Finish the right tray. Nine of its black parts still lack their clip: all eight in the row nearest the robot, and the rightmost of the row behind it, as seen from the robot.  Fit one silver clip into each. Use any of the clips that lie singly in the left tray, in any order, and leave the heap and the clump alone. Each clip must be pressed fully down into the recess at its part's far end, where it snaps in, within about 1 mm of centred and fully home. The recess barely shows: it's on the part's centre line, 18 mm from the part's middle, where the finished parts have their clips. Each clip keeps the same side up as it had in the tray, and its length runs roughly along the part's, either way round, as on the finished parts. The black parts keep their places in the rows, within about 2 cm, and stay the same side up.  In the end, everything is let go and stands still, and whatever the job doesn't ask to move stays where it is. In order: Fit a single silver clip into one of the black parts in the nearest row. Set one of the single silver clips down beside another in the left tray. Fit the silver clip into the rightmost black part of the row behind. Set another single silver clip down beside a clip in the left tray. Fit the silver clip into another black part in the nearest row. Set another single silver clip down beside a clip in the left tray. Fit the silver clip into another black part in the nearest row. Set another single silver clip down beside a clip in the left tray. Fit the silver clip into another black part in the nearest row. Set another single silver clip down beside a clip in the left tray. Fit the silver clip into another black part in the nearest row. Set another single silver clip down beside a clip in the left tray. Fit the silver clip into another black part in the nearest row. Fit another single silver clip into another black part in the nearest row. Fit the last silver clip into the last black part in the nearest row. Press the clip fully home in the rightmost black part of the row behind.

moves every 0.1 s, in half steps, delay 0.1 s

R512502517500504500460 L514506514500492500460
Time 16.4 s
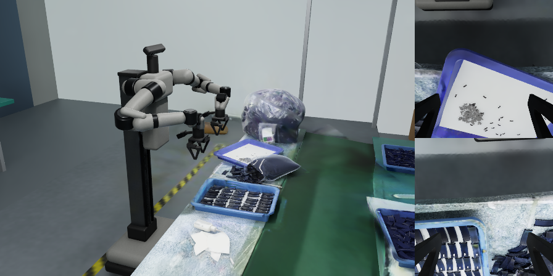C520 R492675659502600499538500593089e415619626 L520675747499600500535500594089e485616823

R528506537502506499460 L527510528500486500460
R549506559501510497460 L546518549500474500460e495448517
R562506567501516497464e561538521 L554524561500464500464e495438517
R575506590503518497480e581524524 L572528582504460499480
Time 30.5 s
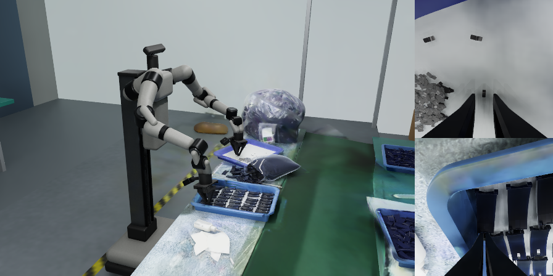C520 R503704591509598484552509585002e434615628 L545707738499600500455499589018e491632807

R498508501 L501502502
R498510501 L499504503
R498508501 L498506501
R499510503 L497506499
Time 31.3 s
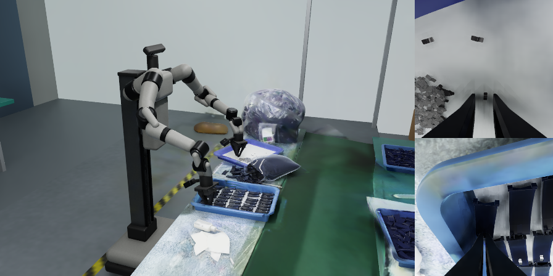C520 R504706591509598484552509585002e436617629 L546708738500600500455500589018e493630807

R496510501 L496504501
R496508501 L494504502
R497506503 L494504502
R496504501 L494504500
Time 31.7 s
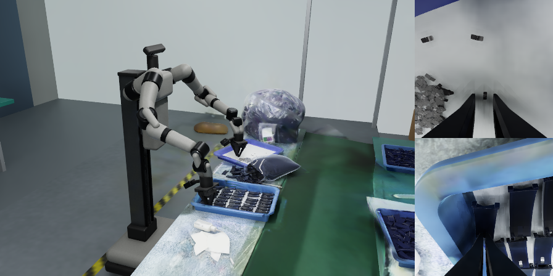C520 R504707591509598484552509585002e437618629 L546708738500600500454500589018e493630807

R496504501 L496504499
R494504502 L496502499
R496504501
R496502501
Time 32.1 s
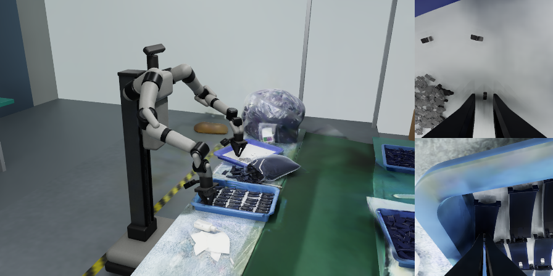C520 R504707591509598484552509585002e437618629 L546708738500600500455500589018e493630807

hold
hold
R497500499500502500510 L500502500500500500488
R497500499500502500510 L500502500500500500488
R497484497498502501507 L498502501500500500495
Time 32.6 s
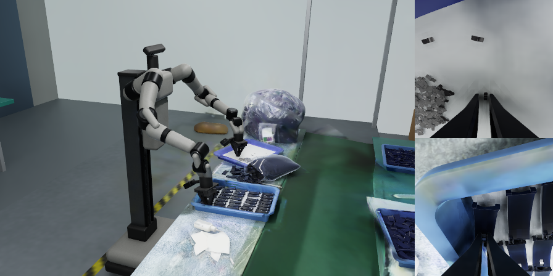C520 R503707591509598485553508585010e436617629 L546708737500600500455500589002e493630807

R498468494
R502444499500496500500
R504428505501492502500
R517418536499488503500 L499488503
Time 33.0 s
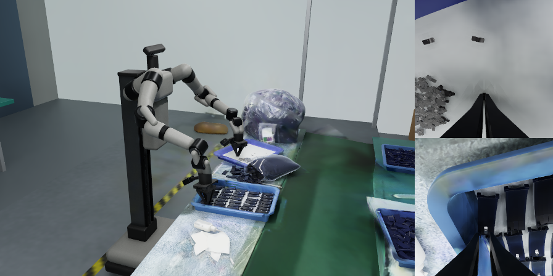C520 R503699593508599486551508585011e434613628 L546708737500600500455500589002e493630807

R526422565499486503500 L499474503
R531450597503482503500 L500468494500510500500
R532474607503482503500 L498468484500520500500
R533488616501482504500 L494474466499538498500e522480484
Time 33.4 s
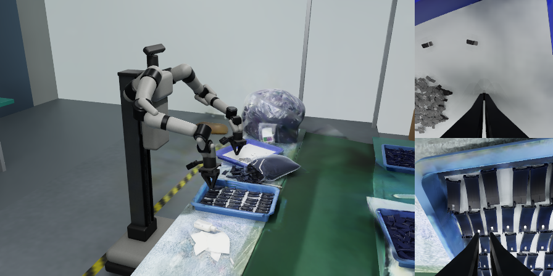C520 R507690608507599488543507590011e433607627 L545705738499600500458499591002e493628808

R538490618501484502500 L487482452499550498500e526486472
R546488622504482501500 L492492448499548496500
R546488622504482501500e535520515 L498498452497540497500
R544490622503482501500e540526517 L499506468497526499500
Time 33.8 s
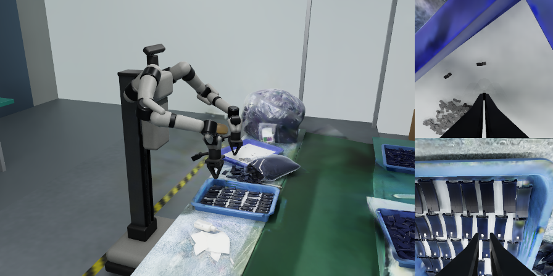C520 R513690631505600491532507595011e437607628 L541704731499600501489499599002e497627803

R541496630505482502500 L501508480497516499500
R537500627505482502500 L507504489499508496500
R543492625503482501500 L507502491
R543488612503484501500 L505502492
